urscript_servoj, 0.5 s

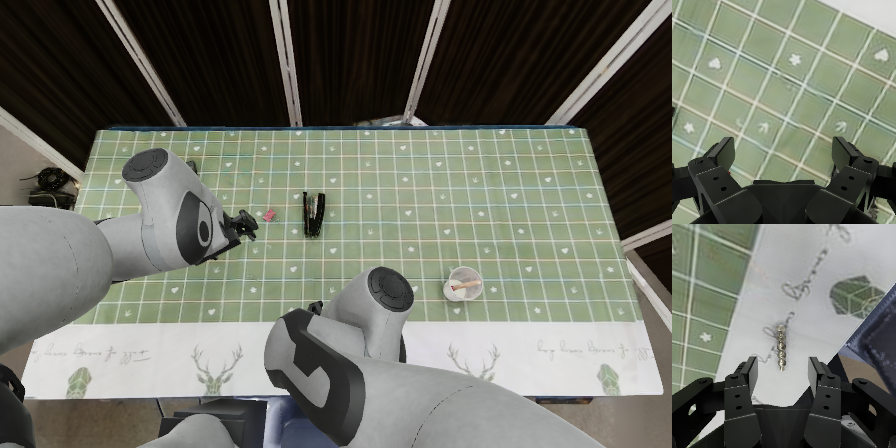R joints 50 -6 -2 -165 62 155 10, 213 21 83, -19 35 -92, -90 -43 2, 45. L joints -7 5 5 -150 -17 151 118, 418 218 86, -5 -13 -99, -48 87 -9, 85. Camera 177 -26 860, 36 2 -93, 4 -100 0
servoj([0.8663, -0.1004, -0.0314, -2.8829, 1.0743, 2.7020, 0.1710]) # right
rq_move(120) # right
servoj([-0.1304, 0.0787, 0.0844, -2.6194, -0.2893, 2.6282, 2.0623]) # left
rq_move(1) # left

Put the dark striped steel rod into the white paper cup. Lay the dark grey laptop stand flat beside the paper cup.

servoj([0.8874, -0.0668, -0.0173, -2.8754, 1.1372, 2.7583, 0.1271]) # right
servoj([-0.0686, 0.0596, 0.1559, -2.6745, -0.1107, 2.6970, 2.1691]) # left
